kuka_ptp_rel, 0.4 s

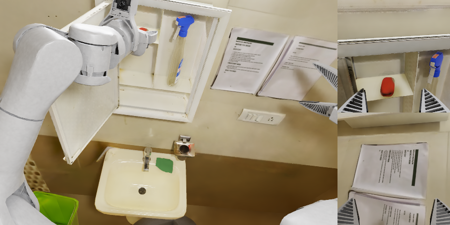R joints -122 -57 126 -164 25 -42 70, 348 -322 832, 94 1 -33, 33 3 94, 119. L joints -23 73 42 -112 -136 66 38, 587 161 886, 80 -45 -39, -49 -87 0, 85. Camera -5 332 1257, 58 -32 -75, -31 -94 16

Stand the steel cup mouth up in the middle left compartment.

R: GRIP(118.5)
L: PTP_REL {A1 11.85, A2 2.36, A3 -0.51, A4 -4.00, A5 8.49, A6 -3.06, A7 -13.13}
L: GRIP(85.9)
